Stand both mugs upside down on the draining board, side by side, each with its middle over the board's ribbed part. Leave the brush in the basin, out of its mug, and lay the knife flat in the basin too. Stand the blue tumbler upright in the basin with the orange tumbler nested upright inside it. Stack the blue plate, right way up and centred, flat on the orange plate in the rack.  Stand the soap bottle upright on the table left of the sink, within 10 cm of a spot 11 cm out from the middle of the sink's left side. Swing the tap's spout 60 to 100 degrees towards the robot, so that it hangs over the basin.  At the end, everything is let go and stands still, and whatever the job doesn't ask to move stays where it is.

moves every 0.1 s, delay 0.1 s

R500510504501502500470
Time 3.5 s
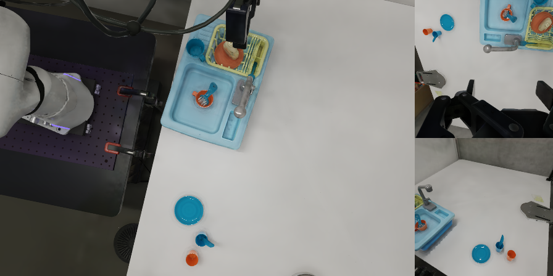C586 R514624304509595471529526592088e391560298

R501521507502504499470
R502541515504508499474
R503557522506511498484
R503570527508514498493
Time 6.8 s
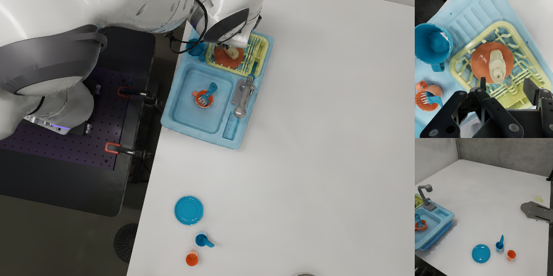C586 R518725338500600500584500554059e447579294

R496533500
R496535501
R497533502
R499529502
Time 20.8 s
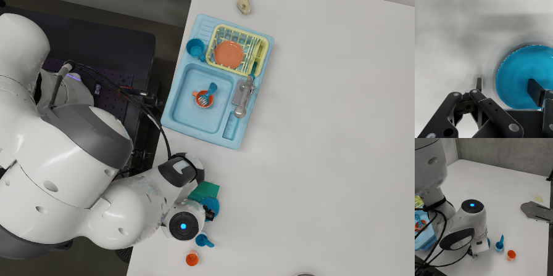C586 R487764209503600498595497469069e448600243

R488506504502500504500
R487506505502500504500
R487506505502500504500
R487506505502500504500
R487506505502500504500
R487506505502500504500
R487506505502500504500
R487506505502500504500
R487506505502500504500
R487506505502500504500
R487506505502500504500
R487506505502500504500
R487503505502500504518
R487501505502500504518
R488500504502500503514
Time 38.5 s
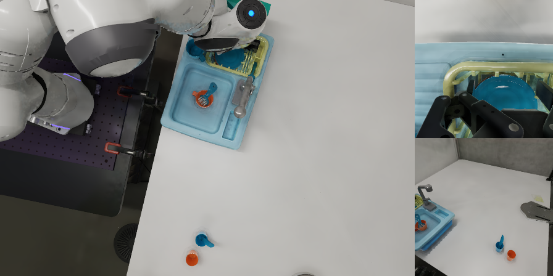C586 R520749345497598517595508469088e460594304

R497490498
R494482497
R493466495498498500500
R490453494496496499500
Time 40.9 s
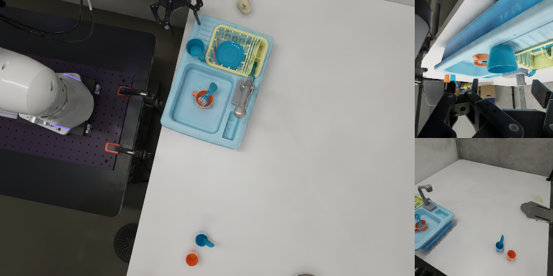C586 R484720343536558427591497542078e418581340

R503503499
R501502499
R501501499
hold
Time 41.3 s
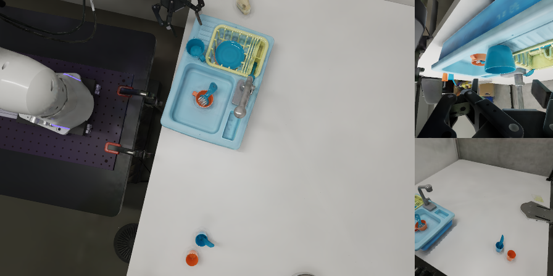C586 R485720343537557427590497543078e418582341

hold
hold
R498500501
R498500501
R498500501
R498500501
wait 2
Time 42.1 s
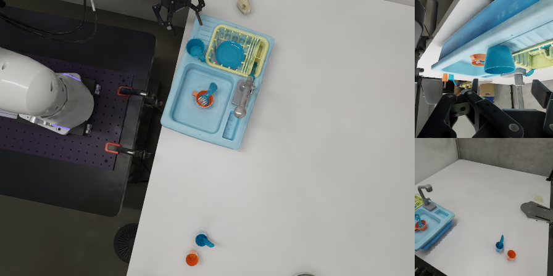C586 R485721343537557427590496543078e419582342

hold
R500503497493500496500
R501507496485500492500
R503514494473499486500
R504523495464499482500e478591575
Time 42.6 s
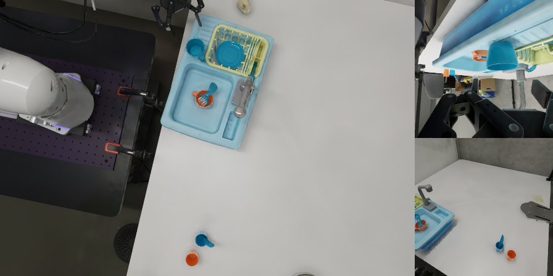C586 R485720341538550422591496542078e418586345

R508530493464498482500e473604576
R512533491467498483500
R516528487477499487500
R519521484487500491500e479562529
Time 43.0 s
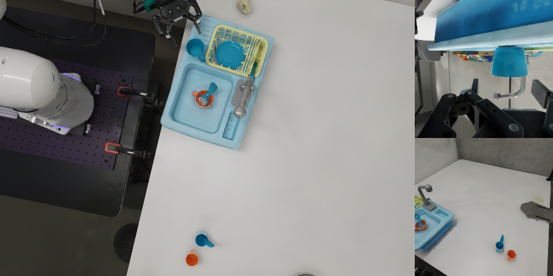C586 R485726337545517412589497545078e414606361

R517514487494502495500e479541518
R514509492498501497500
R509506501
R505505504
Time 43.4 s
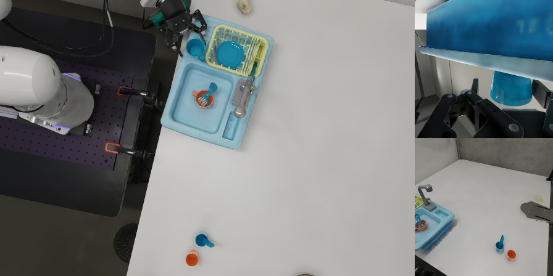C586 R489731331545506411589495545078e411620367

R503503504
R503503504
R503503503501501501460e482508505
R503502502501500501460
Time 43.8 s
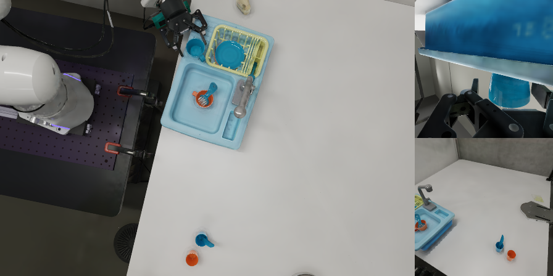C586 R489732332545506411589495545077e409621368

R502501502500499500460
R501501501499499500460e487507504
R497494498498500504460e487498501
R494486496496500509460
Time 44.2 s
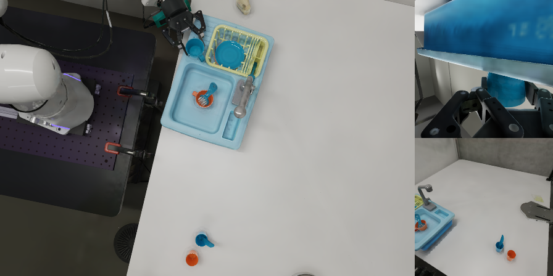C586 R490732333546506411589496545056e405623369

R494474496488499526460
R494464495481499541490
R497458496475499556490
R502455499471499565490
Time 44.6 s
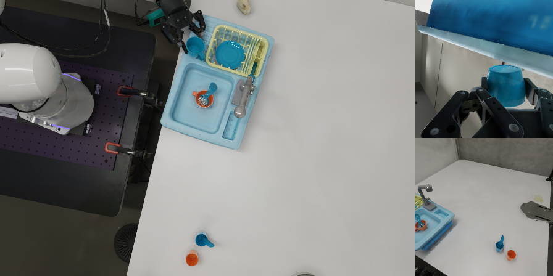C586 R489728333546505411585526545056e403621368

R502463499470499569490
R500472497478500552490
R499478496477499554490
R498483497474497560490
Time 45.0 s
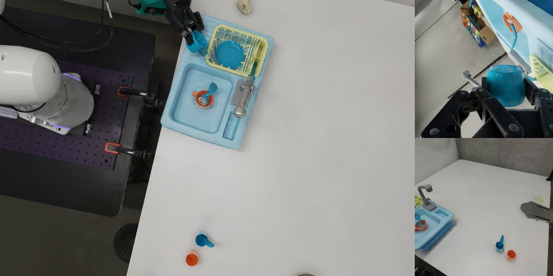C586 R491720334543507410550581530056e409612365

R497486498471496566490
R498487499479496550490
R500488501478496552490
R501489502476496558490
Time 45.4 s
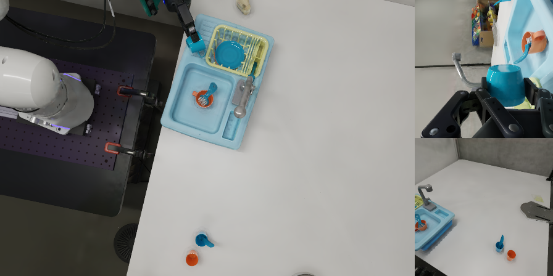C586 R491720333541509409493600506056e416609362

R502491503473495565490e534487481
R503491503480497549490e530488483
R505493503479497551490
R506498503477496555490
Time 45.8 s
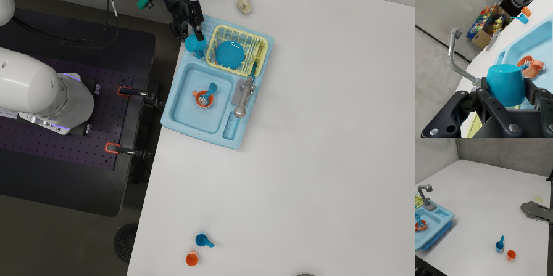C586 R490721333538510408434573480056e423608359

R505504504475494562490
R505513504479495552490
R505520503483496541490
R506519502488497524490
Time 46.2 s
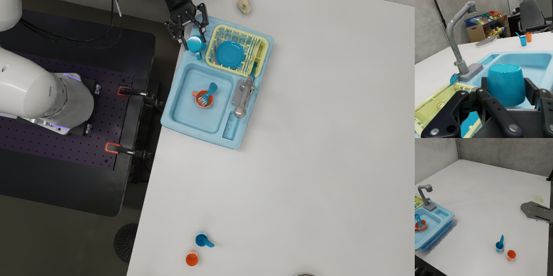C586 R490725334537512408409524467056e428610357

R506515503492498512490
R506510504495498504490
R506506505
R506500505e512505496
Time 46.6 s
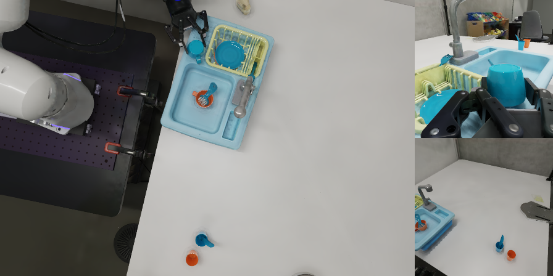C586 R490732333536511407407505464056e431615358

R506496505e511501494
R506496504
R506496504
R506496504
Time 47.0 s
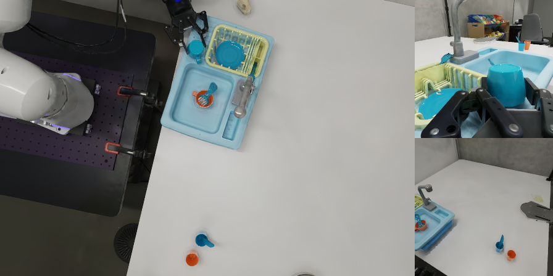C586 R490732333536510407407504464056e432617359

R506496504
R505496503
R503496501
R501496500
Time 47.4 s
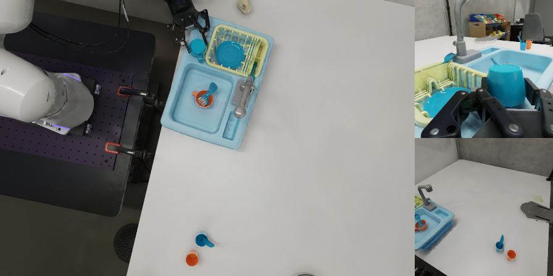C586 R492732334537510408407505463056e433617358

R499496499
R498497500
R498498500
R499498500
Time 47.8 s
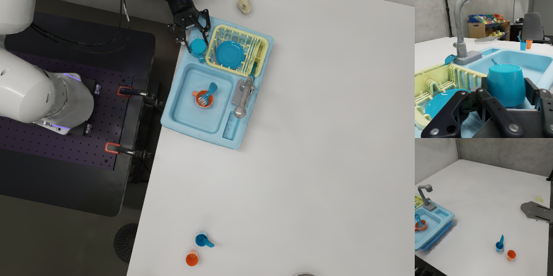C586 R492732334537510408407506464056e434617357

R500498499
R500498499
R500498499
R500498499
R500498499
R500498499
R500498499
R500498499
R500498499500500500519
R500498500500500500519
R496492502500500500519
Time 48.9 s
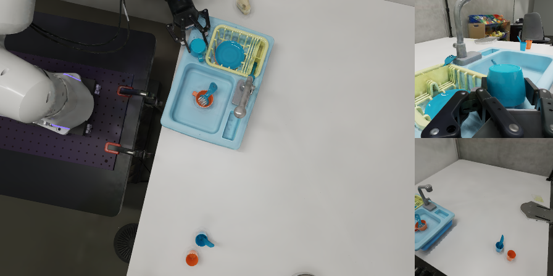C586 R492731334537510408407506464063e434616357

R492485504500500500512
R489473506502502502500
R488464508504505503500
R494462502513509503500
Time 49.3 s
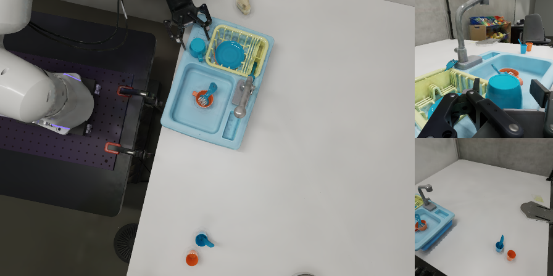C586 R491727335538509408407507463075e433613356

R500463495520513503500
R505476481531516501500
R508490470540519499500
R508501462545521496500
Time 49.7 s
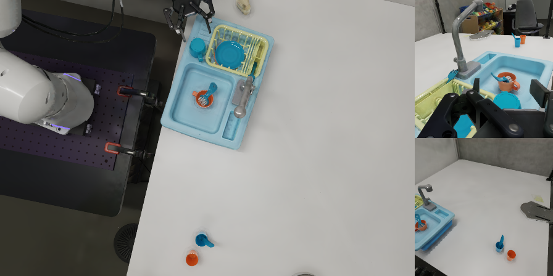C586 R492717335529525408405514473075e432598348

R505506459546522494500
R502507462546522492500
R500507467545522490500
R499506473545521488500
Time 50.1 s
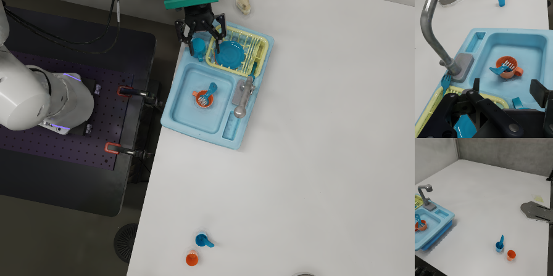C586 R497718323515562423403525502075e434580328

R500505476545521487500
R501503478545521486478
R504501479544520486478
R507500479544520487482
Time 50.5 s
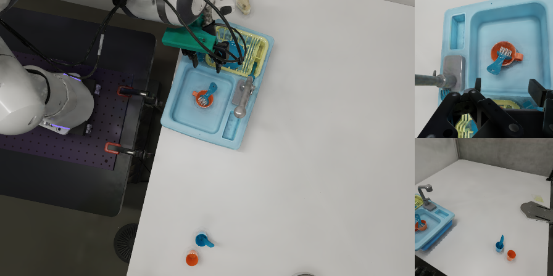C586 R498722314511588454410529534066e430570310

R509500479543520487491
R511505480542520490500
R514509480540520493500
R515513487533516495500e529517425
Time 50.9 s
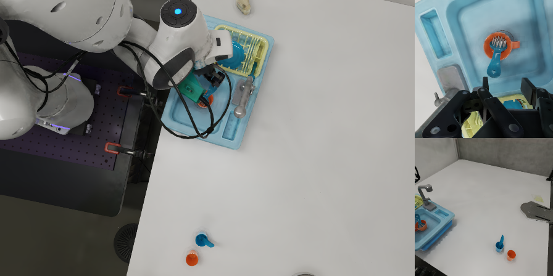C586 R498723308515599492423517561052e429567296

R516517492528514497500e533523422
R518516496523511497500e530522433
R519513498518509497500e526520445
R520508501514506497500e520517460
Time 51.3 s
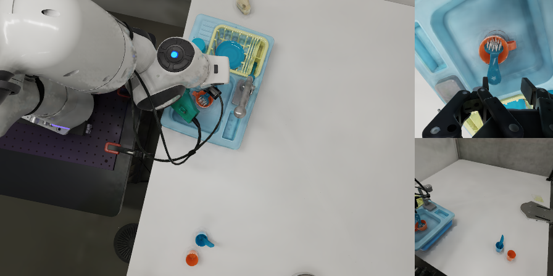C586 R497726304516598509430505571052e433569284

R519504504509503497500
R519501506505501497500
R519499506503501497500
R519498504503501497500
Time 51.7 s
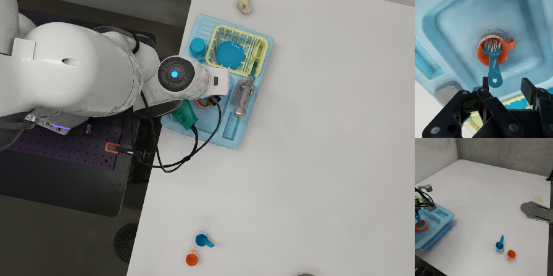C586 R498728304516597516432500573052e436572276

R516500502502501497500
R512501500
R506503498
R502503498
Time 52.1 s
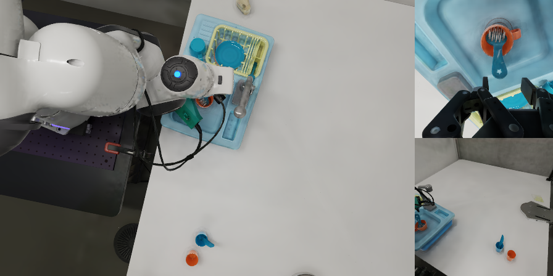C586 R502728305519597517433500574052e437572276

R500502498
R499500497
R499499498
R499499499
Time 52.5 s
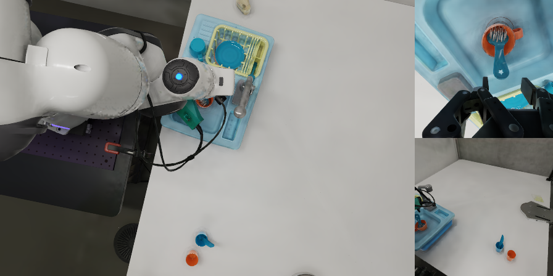C586 R502728305519597518433500574052e438573275

hold
hold
hold
R499498501
R499498501
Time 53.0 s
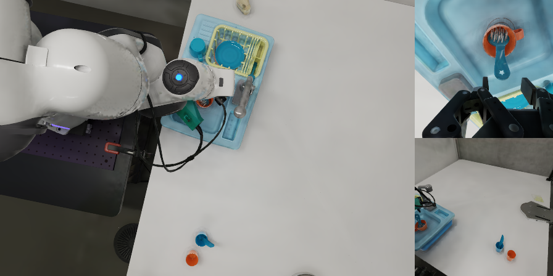C586 R502728305519597518433500574052e438573275

hold
hold
R499498499
R499498499
R499498499
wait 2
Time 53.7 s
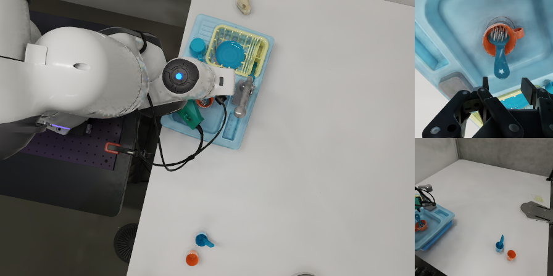C586 R502728305520596518433500574052e438573276

R498500499
R498501500
R498501500
hold
hold
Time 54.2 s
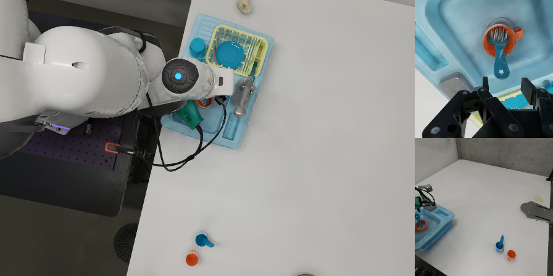C586 R502728305519597517433500574052e438573276

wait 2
R501508501500499501500
R502517502500498501500
R504525504
R507532507
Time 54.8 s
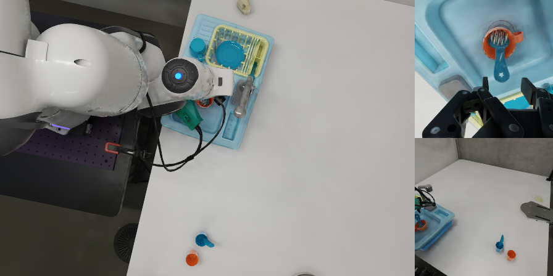C586 R501729304519597516432501574052e439573277

R509534509
R511534508
R510527506
R510520504
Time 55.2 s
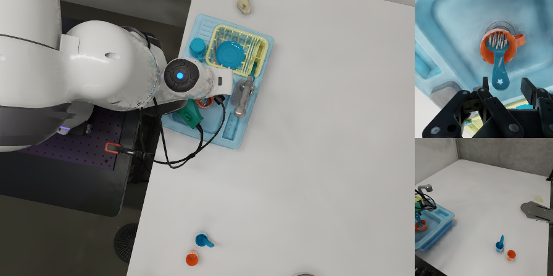C586 R501735306518597516431501573052e445577280

R508514502
R507511501
R507509501501499499460
R506509501501499499460
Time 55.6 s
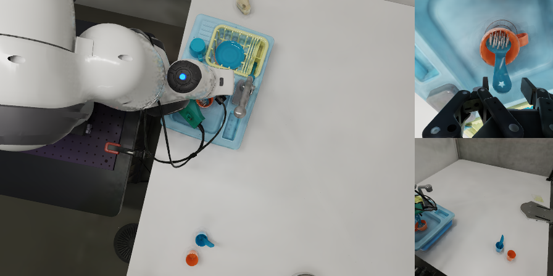C586 R502737306518597517432500573051e448579280

R505509501501499499460
R503507501501499500462
R499496500501499500471
R493487499500499501474
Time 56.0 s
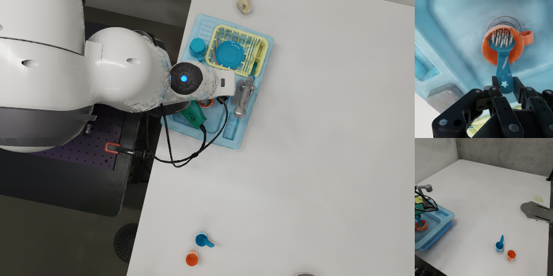C586 R504739307519597518431500573027e449581279

R491469499500498501474
R489453499499497501474
R487434495496490500490
R485423488491482500490
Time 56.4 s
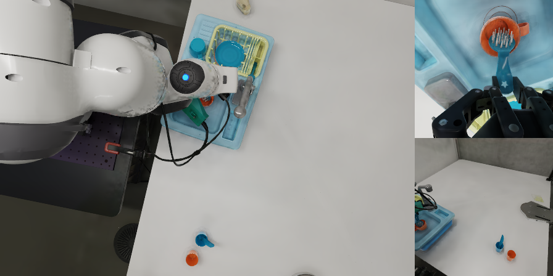C586 R505733310519596521430498572027e445578275

R481418481487473499490e399451490
R478416477483465499490e394459486
R474427472480455499490e403471478
R473435467477445499490e411481469
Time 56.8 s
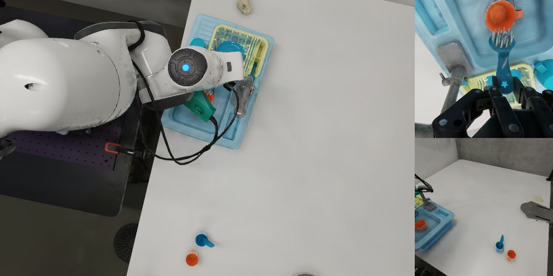C586 R506716312519595523421501561027e428570268

R468459460476437498490e429488472
R465480453475431497490e447494476
R462506451478430497490e470498482
R459530455482436499490
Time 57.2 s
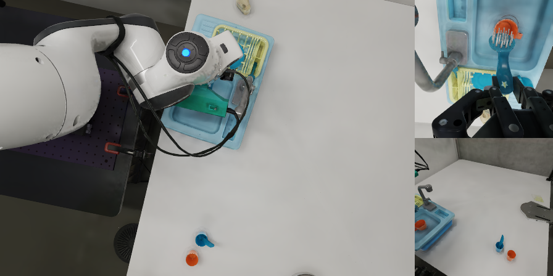C586 R500706306512598515402510515027e416567262

R456548464486443502490
R456556470487447504490
R462557474489449503490
R467555477490451503490
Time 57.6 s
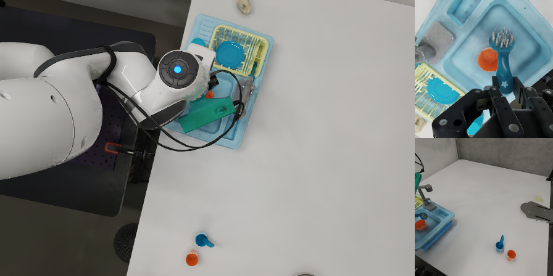C586 R489719296505600507411507456027e418569258

R477550481493460502490
R487546486495469502490e534533469
R495541490497481501490
R500538493498489501490
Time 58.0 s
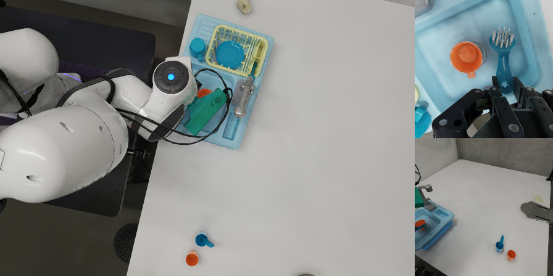C586 R481734292500600502435502424027e429577252

R500532495498495500490
R499526497497499500490
R499516497497500499490
R501508495496501499490
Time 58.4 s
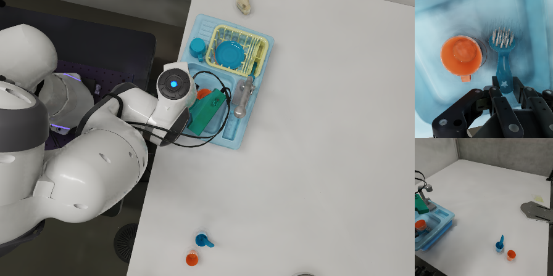C586 R480743292499600504441502419027e435585246

R502503491495501499490
R502501490495501499490
R502501489495501499490
R501500489496501499490
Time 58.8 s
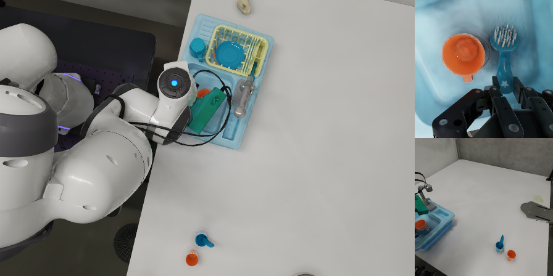C586 R480745293499600503441502419026e437587245

R501500491497501499490
R500499494
R500499496
R500498498
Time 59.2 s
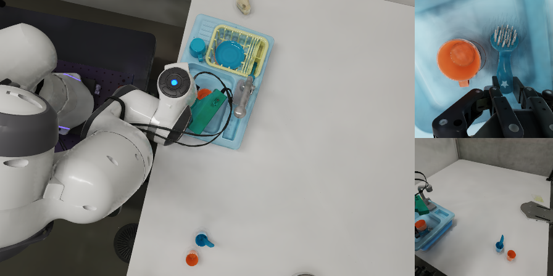C586 R480745291499600501441500420026e437587245

R499498498
R499498498
R499498499
R499498499
R499498499
R499498499
R499498499
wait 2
